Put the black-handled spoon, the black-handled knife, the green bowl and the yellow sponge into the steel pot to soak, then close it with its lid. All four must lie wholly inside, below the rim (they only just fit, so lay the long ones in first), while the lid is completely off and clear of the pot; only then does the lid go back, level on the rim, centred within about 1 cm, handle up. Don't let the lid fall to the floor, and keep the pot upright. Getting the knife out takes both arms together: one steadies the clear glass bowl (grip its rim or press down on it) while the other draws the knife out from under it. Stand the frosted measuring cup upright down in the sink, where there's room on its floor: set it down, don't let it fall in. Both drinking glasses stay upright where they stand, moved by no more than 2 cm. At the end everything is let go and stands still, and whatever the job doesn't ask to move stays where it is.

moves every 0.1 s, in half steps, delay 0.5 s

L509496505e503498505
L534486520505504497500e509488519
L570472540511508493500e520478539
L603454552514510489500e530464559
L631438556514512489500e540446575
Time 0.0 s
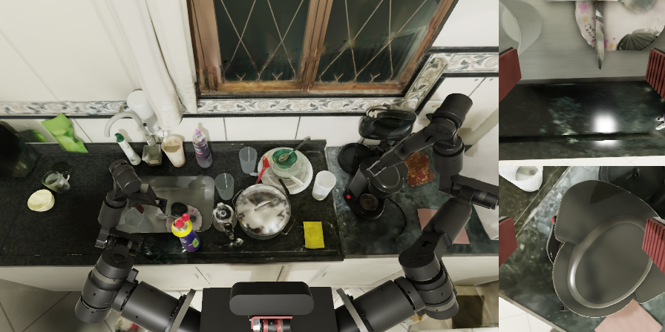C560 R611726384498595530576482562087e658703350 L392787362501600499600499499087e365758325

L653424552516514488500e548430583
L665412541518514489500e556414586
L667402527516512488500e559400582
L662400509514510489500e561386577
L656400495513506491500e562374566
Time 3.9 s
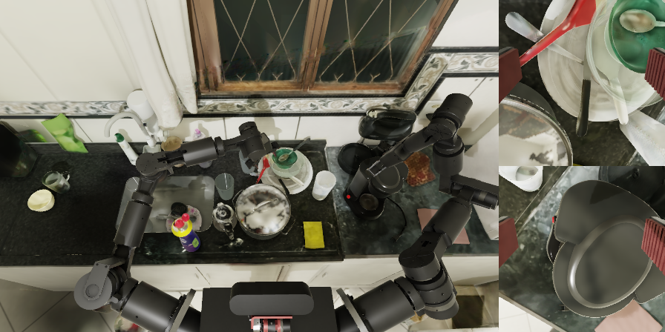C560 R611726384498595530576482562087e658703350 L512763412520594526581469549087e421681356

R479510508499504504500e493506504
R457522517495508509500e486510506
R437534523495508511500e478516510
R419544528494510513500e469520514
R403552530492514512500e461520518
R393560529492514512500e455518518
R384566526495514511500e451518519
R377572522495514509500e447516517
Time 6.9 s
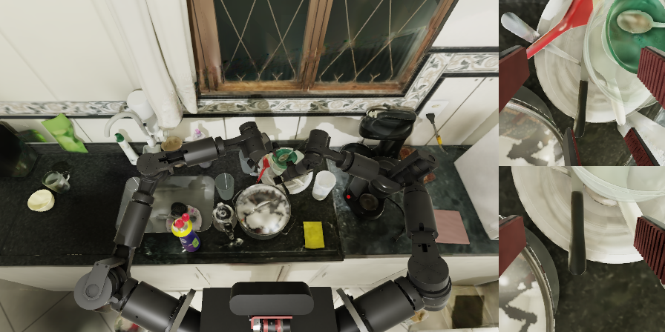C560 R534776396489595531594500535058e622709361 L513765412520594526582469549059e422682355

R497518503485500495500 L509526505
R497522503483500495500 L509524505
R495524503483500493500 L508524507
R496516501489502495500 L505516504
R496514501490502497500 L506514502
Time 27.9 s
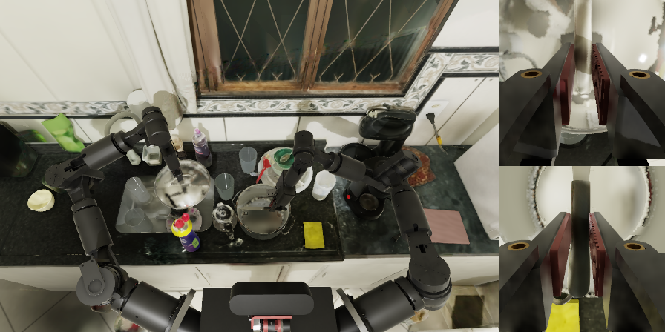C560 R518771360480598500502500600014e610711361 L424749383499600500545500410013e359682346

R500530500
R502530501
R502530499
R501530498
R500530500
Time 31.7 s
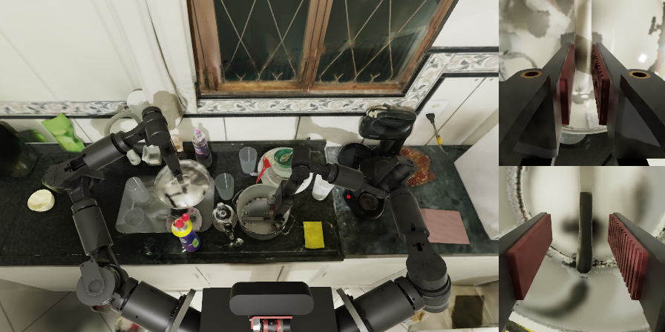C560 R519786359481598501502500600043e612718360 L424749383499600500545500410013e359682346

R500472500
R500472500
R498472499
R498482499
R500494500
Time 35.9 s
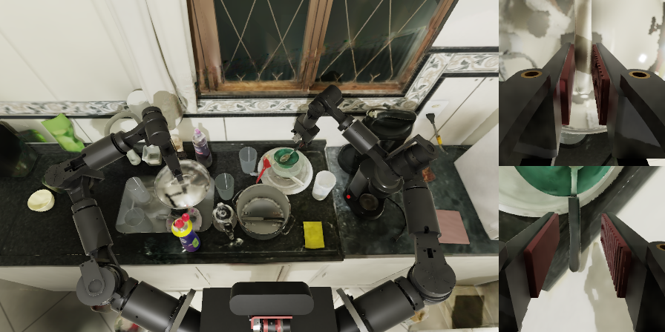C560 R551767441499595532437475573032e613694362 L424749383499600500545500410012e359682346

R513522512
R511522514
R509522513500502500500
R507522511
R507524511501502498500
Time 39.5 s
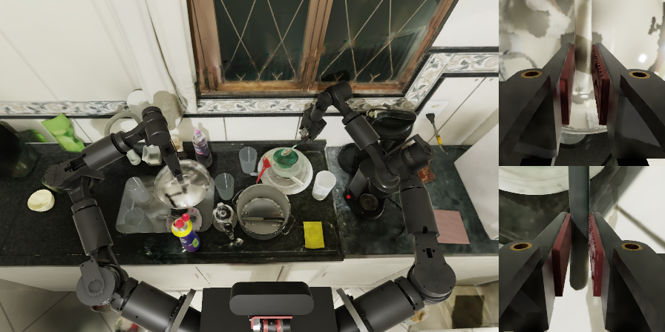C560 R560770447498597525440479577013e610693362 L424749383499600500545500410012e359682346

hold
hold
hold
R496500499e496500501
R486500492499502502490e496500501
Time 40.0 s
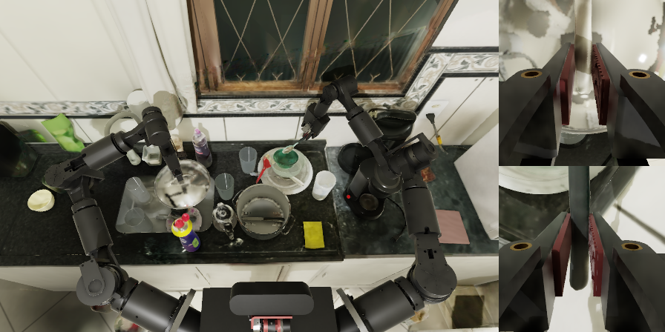C560 R560765446496597523440479578013e610691362 L424749383499600500545500410012e359682346

R474500482497504503490e496502501
R462502472497506503490e492506500
R451502460496508505490e494508500
R443502452494508507490e492508500
R438502444494510507490e489510501
R432502434494512507490e489512501
R429502422492512506490e487514500
R430502414490514505490e485514500
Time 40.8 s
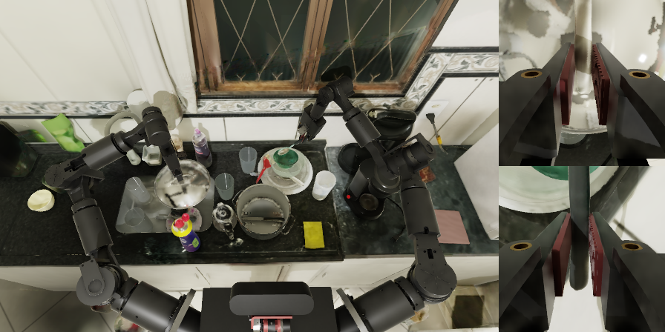C560 R552765440494598521446479582013e609692362 L424749383499600500545500410012e359682346

R431502408490514505490e485514500
R435502403490514505490e490516499
R441504399491516503490e490516499
R448504395491516503490e488516498
R455502393491514502490e488518498
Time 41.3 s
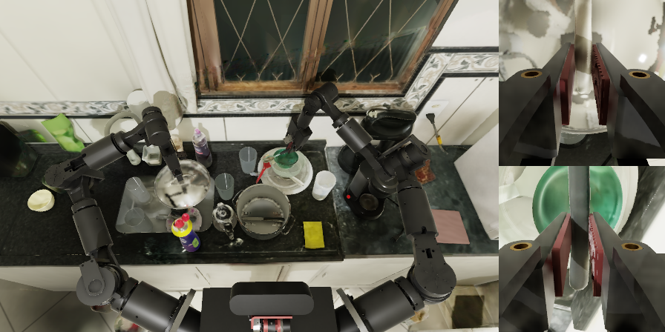C560 R536765423491598516459482589013e606694362 L424749383499600500545500410012e359682346

R463502393491514502490e486516498
R469502395491514502490e486516498
R478502399492514500490e486514498
R485502404492514498490e484514497
R489502411494512498490e486514498
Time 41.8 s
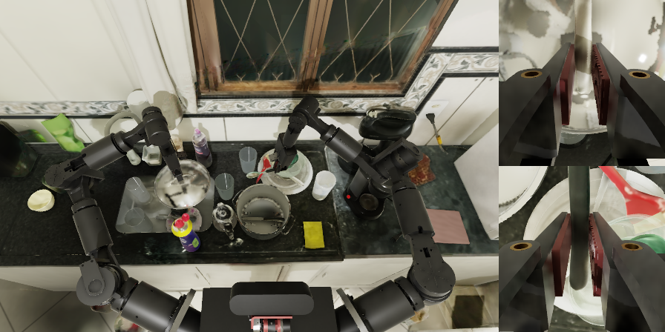C560 R522766397489599509476489596013e603698362 L424749383499600500545500410012e359682346

R495502419494510498490e488512498
R499500427497510497490e488510498
R502500436497510497490e490510499
R503500447496508499490e492508498
R504502459498506499490e494508498
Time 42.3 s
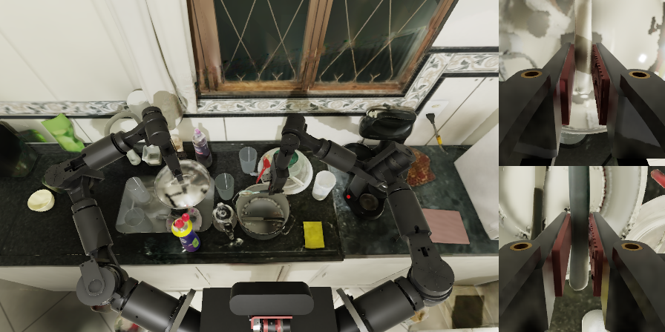C560 R517766372490599503492496600013e600702362 L424749383499600500545500410012e359682346

R502500471501504498490e494504498
R501500484e496502499
R500500492e498502499
hold
hold
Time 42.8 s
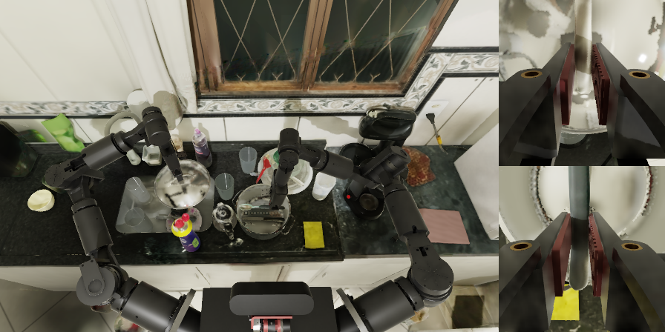C560 R517766357492600501501499600013e598704361 L424749383499600500545500410012e359682346

hold
hold
R500512500
R501524498498500499490
R501528496
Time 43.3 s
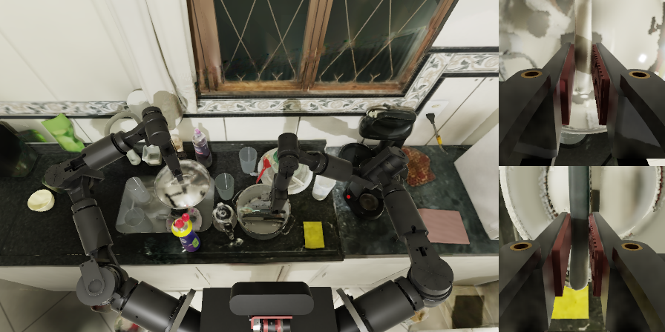C560 R517766355493600501502499600013e597705361 L424749383499600500545500410012e359682346

R501528496
R501528498
R500530500
R500530500
R501528498
R501528498
R500528500
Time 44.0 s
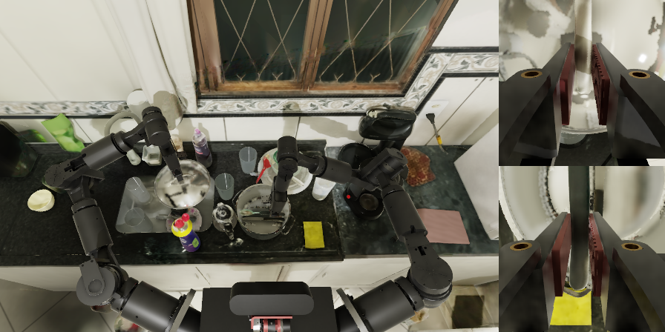C560 R517772354493600500502500600013e598708361 L424749383499600500545500410012e359682346

R502530501
R500530500
R501530498
R501528498
R500528500
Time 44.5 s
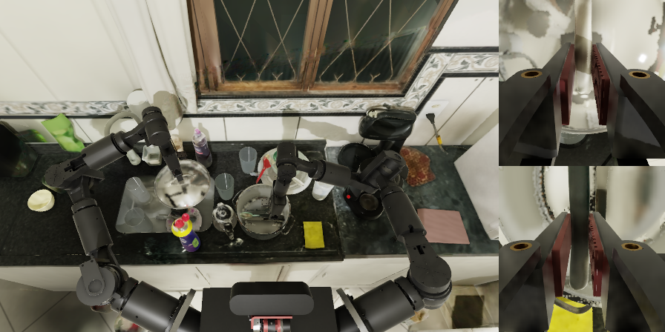C560 R517780354493600500503500600013e599712360 L424749383499600500545500410012e359682346

R500528500
R501528498
R500530500
R500530500
R500528500
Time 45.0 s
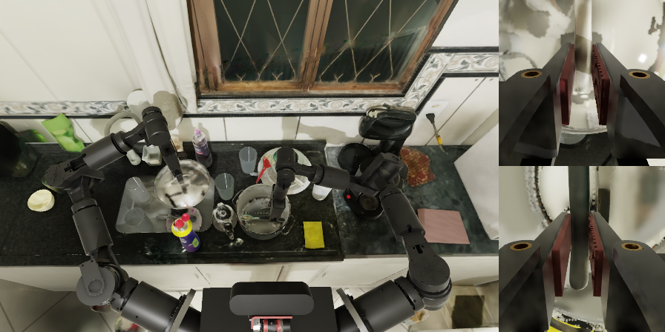C560 R517787354493600500503500600013e600716360 L424749383499600500545500410012e359682346

R501528498
R501528498
R500530500
R500530500
R501516498499500502514
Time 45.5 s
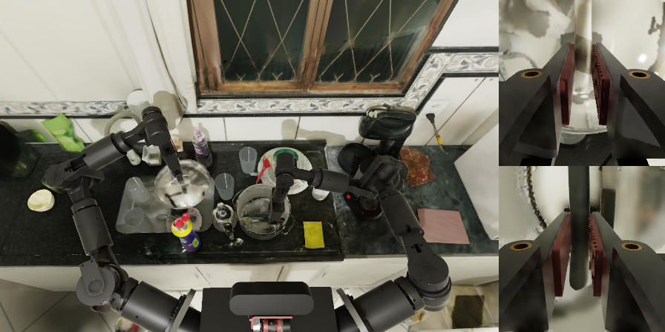C560 R517794354493600500502500600013e601720359 L424749383499600500545500410012e359682346

R501506498499500502511
R500502500500500500510
hold
hold
hold
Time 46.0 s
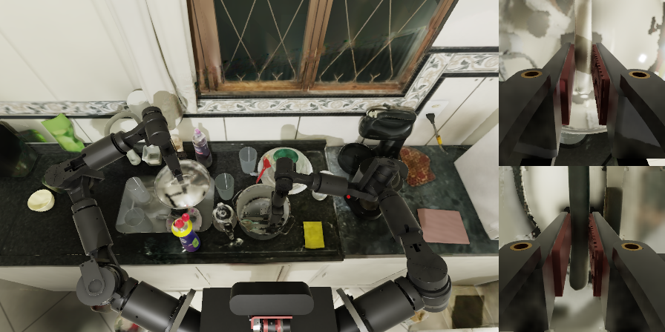C560 R517800354493600500503500600013e602722358 L424749383499600500545500410012e359682346

hold
R499488502
R500476500
R500472500
R499474502
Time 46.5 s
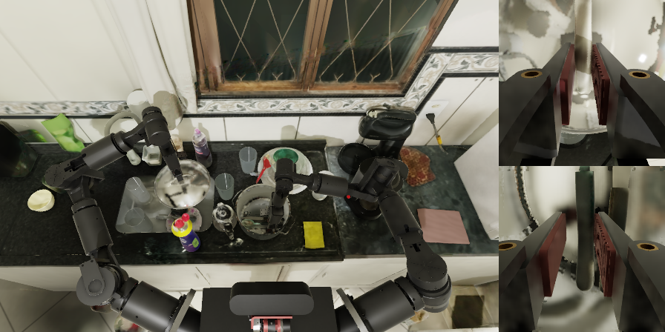C560 R517801353492600500502500600022e602722358 L424749383499600500545500410012e359682346

R499472502
R500472500
R500472500500500500538
R500472500500500500538
R499472502500500500528
R498472501500500500508
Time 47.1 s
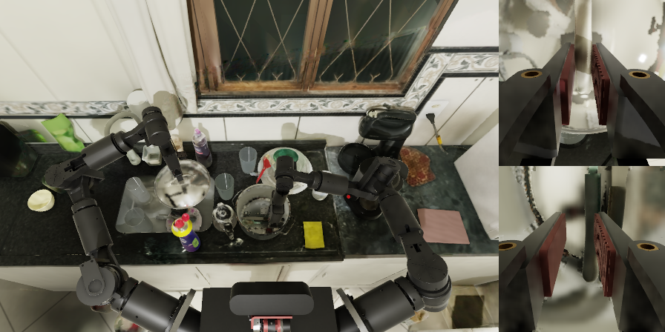C560 R517796353493600500502501600022e602720359 L424749383499600500545500410012e359682346

R498472499
R500472500
R500472500
R499472502
R499472502
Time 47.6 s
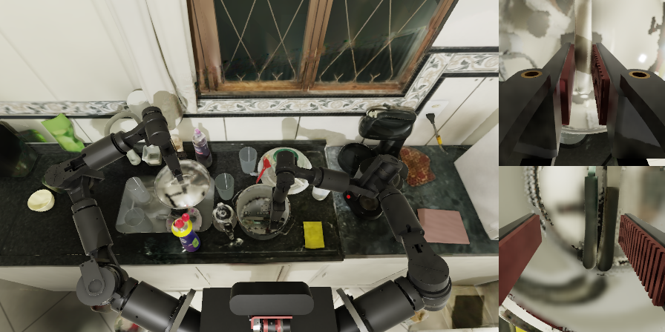C560 R517789353493600500501501600059e601717360 L424749383499600500545500410012e359682346

R500472500
R498472499
R498472501
R499472502
R500472500
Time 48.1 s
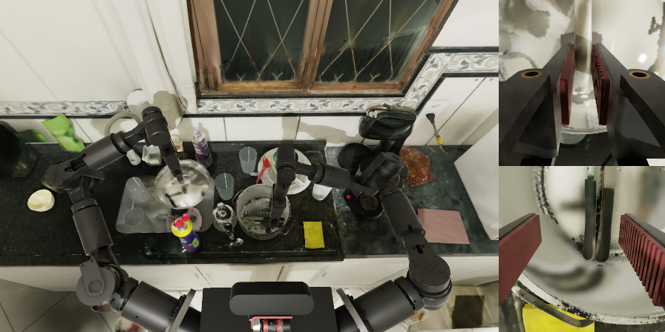C560 R517781353493600500501501600059e599713360 L424749383499600500544500410012e359682346

R500484500
R500496500
hold
hold
R500498508e502498501
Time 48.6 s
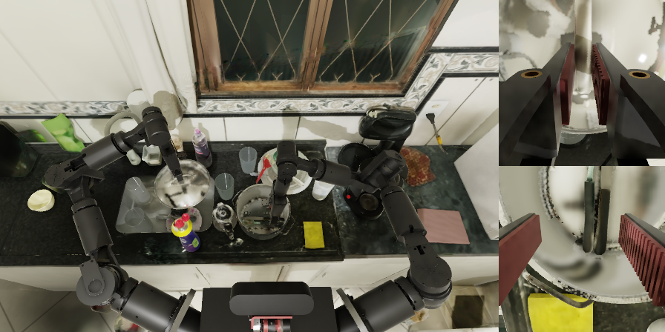C560 R517775353493600500501500600059e599710361 L424749383499600500544500410012e359682346

R501498532502498501500e508494502
R505496560504494501500e516488503
R509494588507494504500e524484505
R517490611509492505500e530480505
R528488629510492503500e532476505
R540484639512492502500e532472503
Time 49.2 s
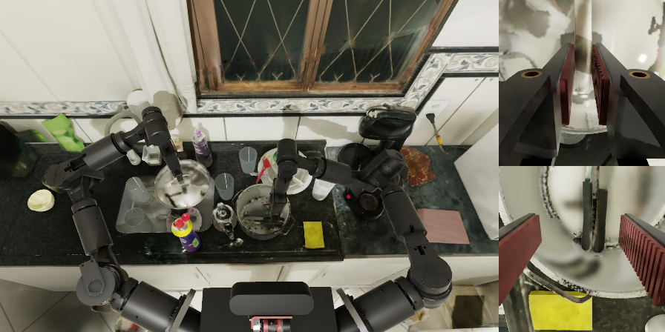C560 R518774355493600500500500600059e600708361 L424749383499600500544500410012e359682346

R550482640513492500500e534472504
R557482636513492500500e533474502
R559482622513494500500e533478502
R559482603511496499500e529482500
R549484579509496498500e521484500
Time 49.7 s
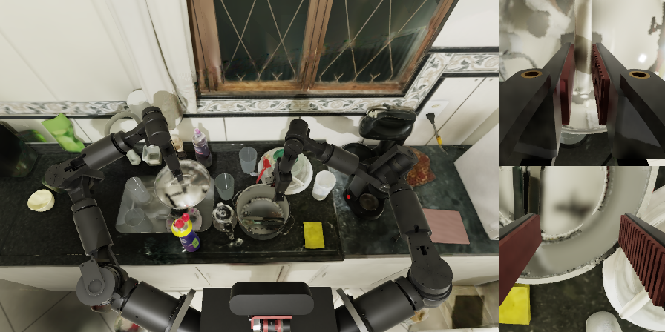C560 R523771384490599507489492599059e606704362 L424749383499600500544500410012e359682346

R532490547e513490500
R513496519e504496499
R503500505
hold
hold
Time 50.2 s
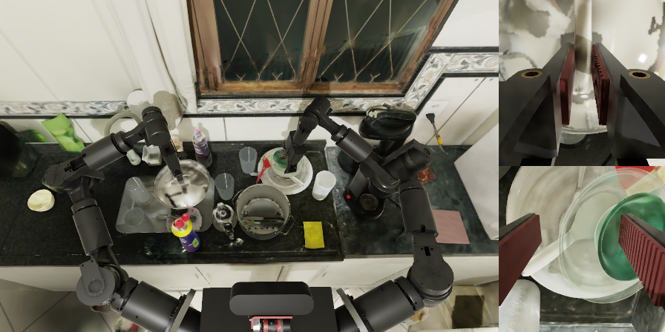C560 R537767413489598516482482597059e613699362 L424749383499600500544500410012e359682346

hold
R504510501500500500475
R507522504500500500475
R507526506500500500483
R508528507
R507528506
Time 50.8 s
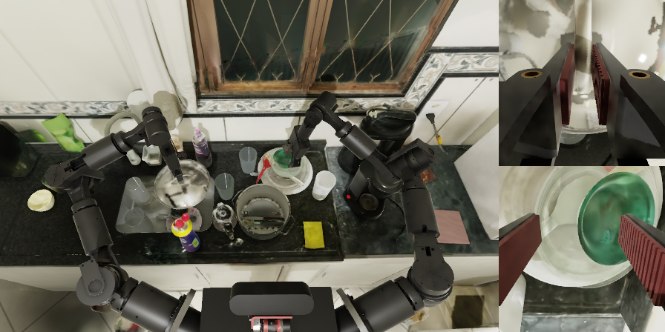C560 R538766415490598517482482597059e615698362 L424749383499600500544500410012e359682346

R507528506
R505528506
R505528506
R503528505
R503530505
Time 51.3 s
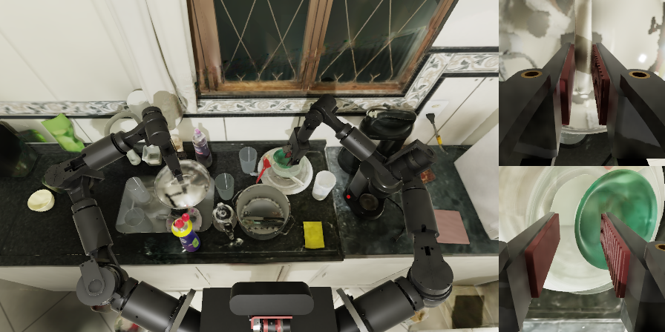C560 R538771417489598517482481597032e616700362 L424749383499600500544500410012e359682346

R501530502
R501530504
R499528504
R499528504
R498518501500500500468
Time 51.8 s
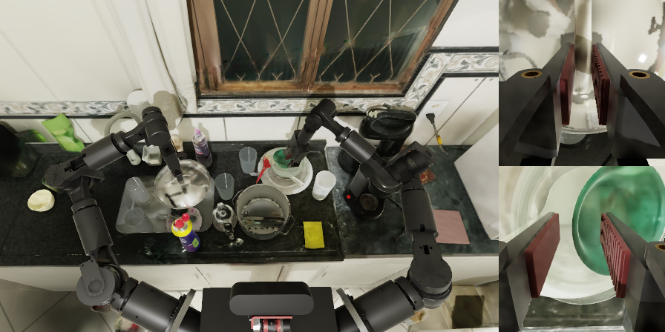C560 R540778419489598518482481596032e616703362 L424749383499600500544500410012e359682346

R500506500500500500468
R500502500500500500479
R500500500500500500494
R501500498500500500494
R500500500500500500494
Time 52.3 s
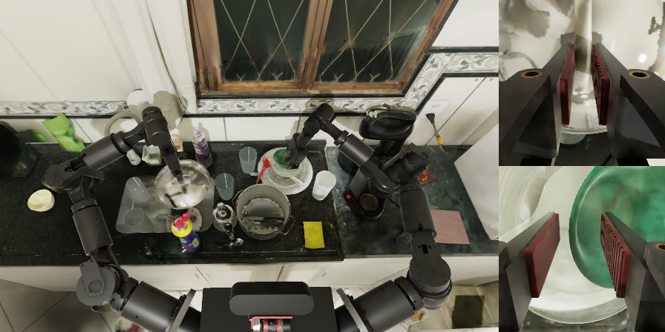C560 R539784420489598518482481596014e616706362 L424749383499600500544500410012e359682346

R500490500
R500478500
R500472500
R498470499
R498470499
R500470500
R500470500
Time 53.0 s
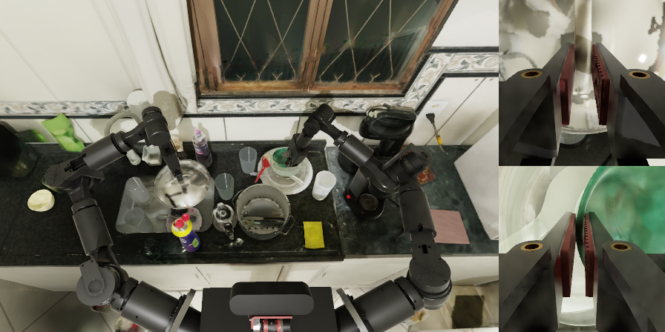C560 R540784419489598517482481596006e616706362 L424749383499600500544500410012e359682346

R498470499
R498470499
R500470500
R501470498
R499470498
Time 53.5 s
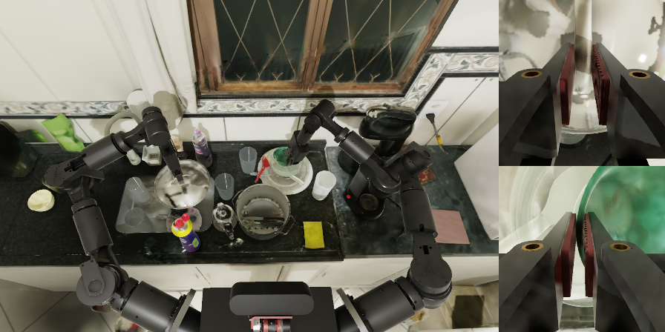C560 R540777419490598517482481596006e616703362 L424749383499600500544500410012e359682346

R498470499
R498470499
R499470498
R498470499
R500470500
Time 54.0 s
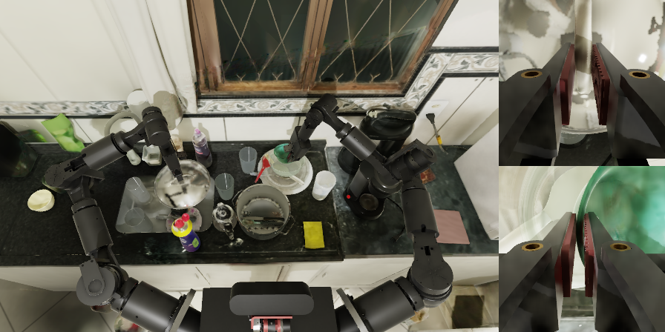C560 R540770419490598517482481596006e615699362 L424749383499600500544500410012e359682346

R501470498
R498482499
R498492501
R500498500
hold
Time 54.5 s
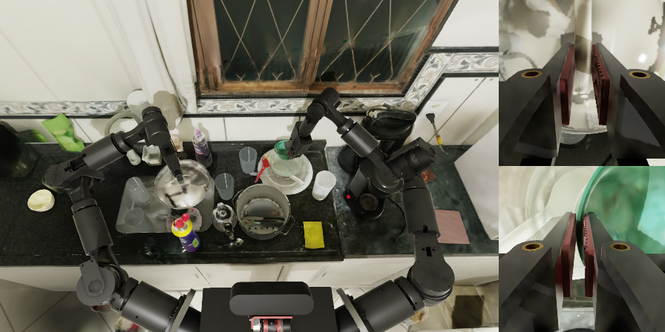C560 R540763418490598517482481597006e614696362 L424749383499600500544500410012e359682346

R495500494e498500499
R479500479e492500500
R462498459502500499494e484500499
R445498440505498497494e477500499
R436500422507498496494e471500500
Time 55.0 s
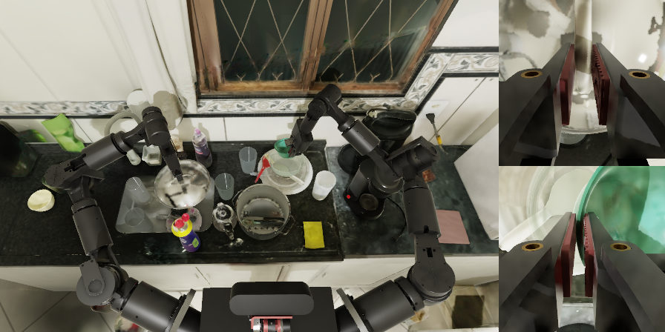C560 R540760419490598517482481597006e613694362 L424749383499600500544500410012e359682346

R431502408509498497494e467502498
R431502396511496499494e465502498
R438504387510496501494e465502498
R447506384510496501494e463500497
R455508384510494501494e460498494
R466510392510494501494e462498495
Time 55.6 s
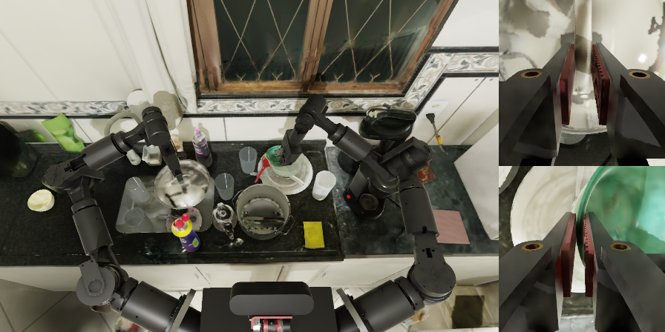C560 R524760399491597523484476596006e607694362 L424749383499600500544500410012e359682346

R476510405510494503494e466498494
R486508421508496502494e474500496
R492506441506496502494e478498496
R496504465e486498498
R498502487e494500498
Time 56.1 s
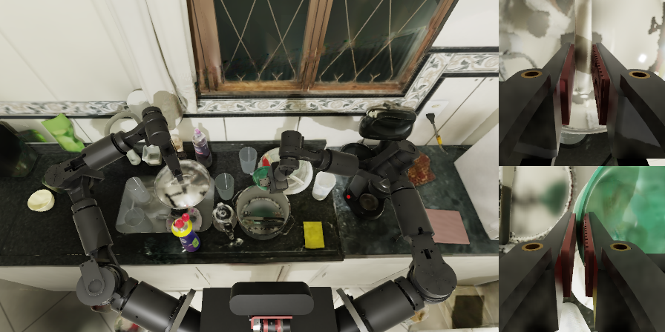C560 R513762371489595531484468593006e599694361 L424749383499600500544500410012e359682346

hold
hold
hold
hold
R500510500
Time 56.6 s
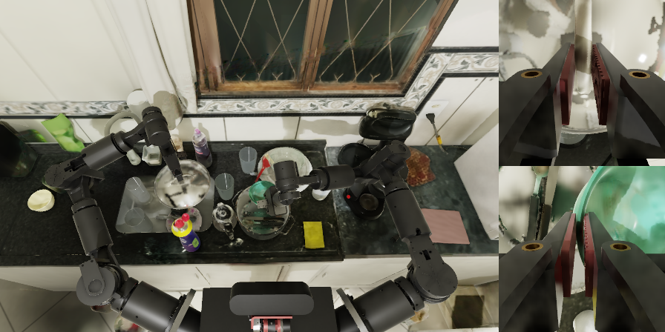C560 R511763360487593534482464592006e595694361 L424749383499600500544500410012e359682346

R502522501
R502528501
R501530498
R501530498
R501530498
R500530500
R500528500
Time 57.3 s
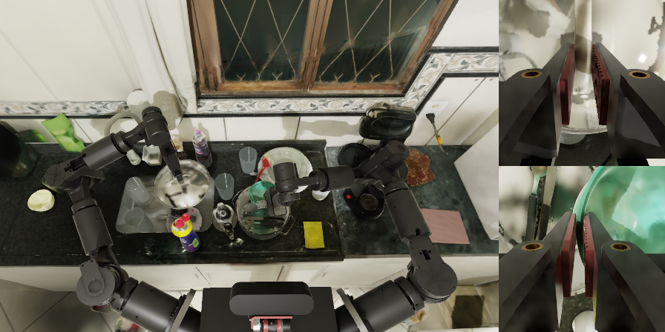C560 R511766361487593535482464591006e595696361 L424749383499600500544500410012e359682346

R501530498
R501530498
R500530500
R500528500e502502501
R500528500e502502501
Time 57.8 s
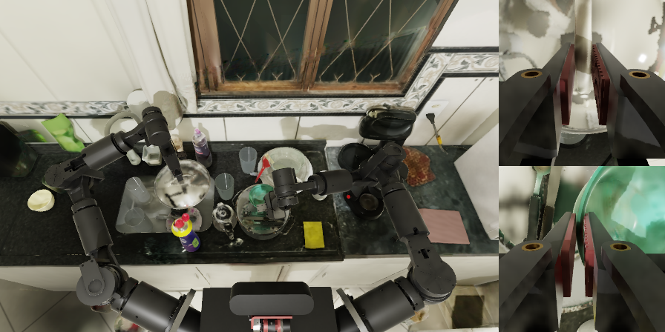C560 R511773361487593535482464591006e595699361 L424749383499600500544500410012e359682346

R502528501
R502530501
R501530498
R501530498
R501530498
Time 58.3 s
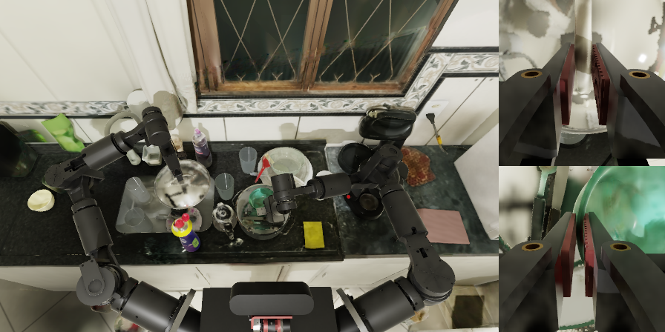C560 R512781361488593534482464591006e596703361 L424749383499600500544500410012e359682346

R500528500
R500528500
R500530500
R501530498
R501518498500502500522
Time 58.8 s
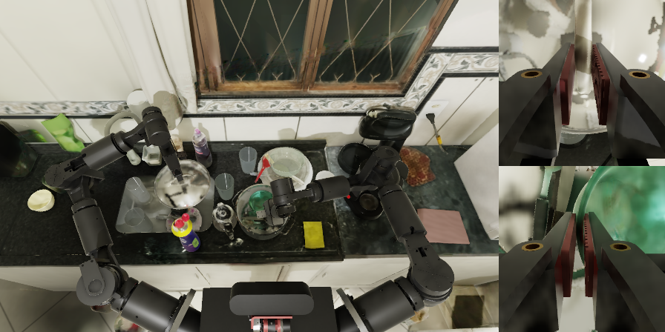C560 R511788361487593535482464591006e596706360 L424749383499600500544500410012e359682346

R500506500500502500522
R500500500500500500520
R500500500500500500505e499490502
hold
hold
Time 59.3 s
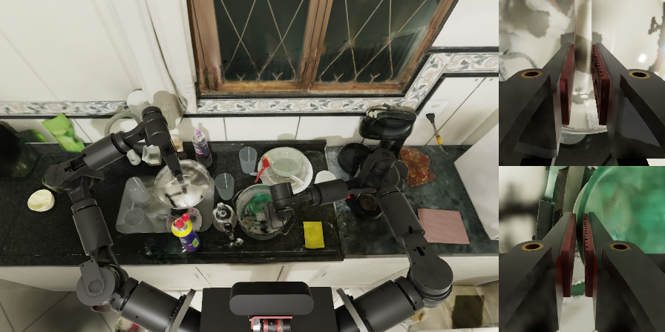C560 R511794361487593535483463591015e596709360 L424749383499600500544500410012e359682346

hold
R501490498
R501478498
R498474499
R498472499
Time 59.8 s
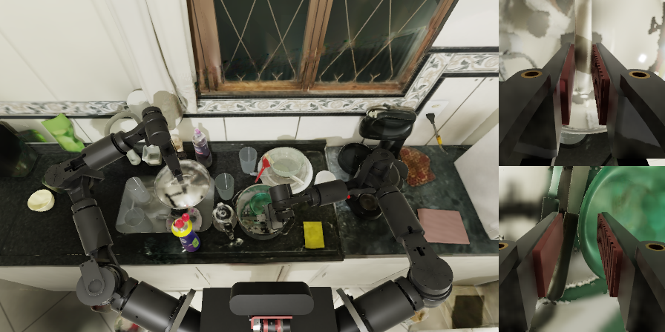C560 R512795360488593534482464592026e596709360 L424749383499600500544500410012e359682346

R500472500
R500474500
R499474502
R499474504
R499472504
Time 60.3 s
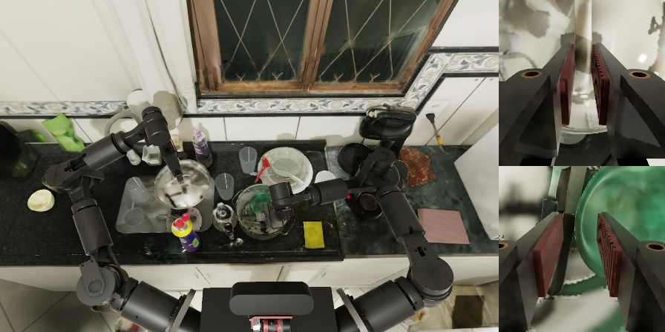C560 R511790360488593534483464592026e596706360 L424749383499600500544500410012e359682346

R501472504
R501474502500500500540
R501474502500500500540
R501472502500500500540
R501472502500500500528e502472501
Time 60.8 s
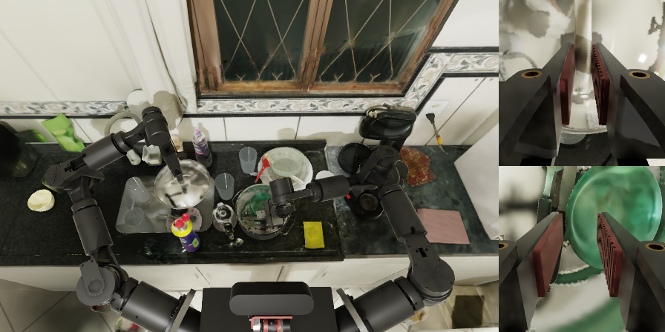C560 R511784360488593534483464592026e596703361 L424749383499600500544500410012e359682346

R501474502500500500516e502470501
R501472502502500501508
R502472501
R502474501
R502484501
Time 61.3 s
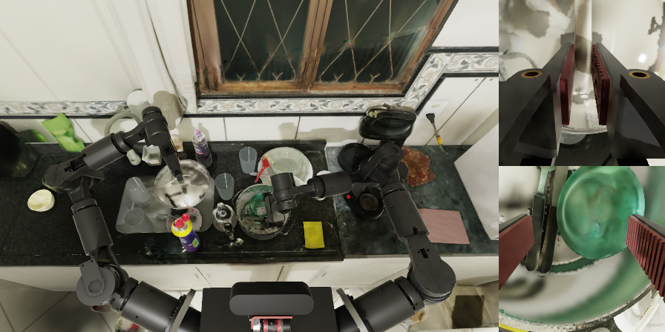C560 R512776361488593534483464592080e596698361 L424749383499600500544500410012e359682346

R500494500
hold
hold
R500500500498498499500e502500501
R507502498496496499500e508502502
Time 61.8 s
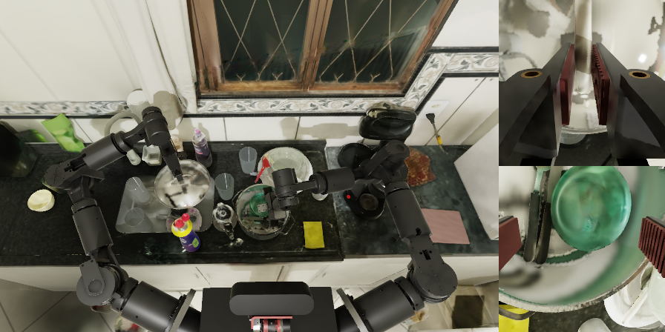C560 R512772361488593535483464592083e596694361 L424749383499600500544500410012e359682346

R514506496495492496500e518504503
R521508494493486496500e526508504
R528510490491482495500e536512505
R533510487489478495500e543514504
R539510487489474495500e549514504
R544510486489472495500e556516502
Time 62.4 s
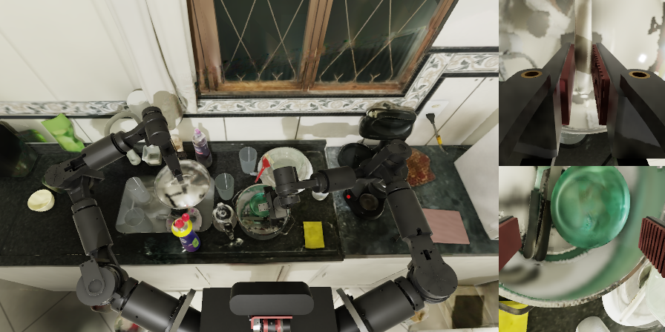C560 R514771361488594533479465591083e599694361 L424749383499600500544500410012e359682346

R546512485487470496500e560516501
R549510481487468496500e568516497
R554508481488466498500e568514495
R557506477488464498500e574514491
R559506478488464498500e574510489
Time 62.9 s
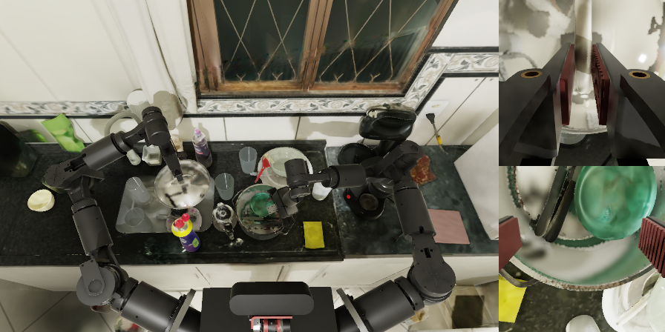C560 R522774358487597522457475586083e610697362 L424749383499600500544500410012e359682346

R559504476489462501500e574508484
R559502476491462502500e574506483
R557500475493462502500e569502479
R556500473493464504500e570500477
R554500472494466505500e564498475
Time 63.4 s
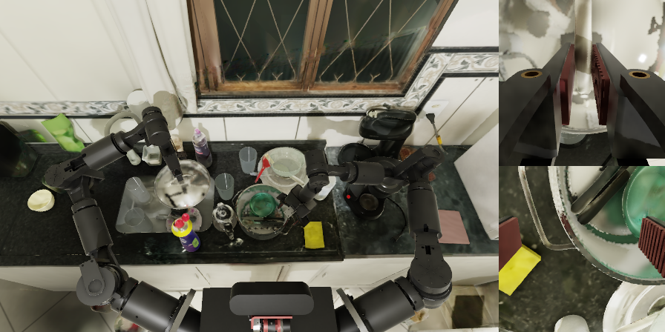C560 R536776352485599506429485568083e626701360 L424749383499600500544500410012e359682346

R554498474495466503500e560494474
R549498475495468503500e554492474
R545498476496470505500e549492475
R543498475497472503500e545490476
R538496478497476503500e535490479
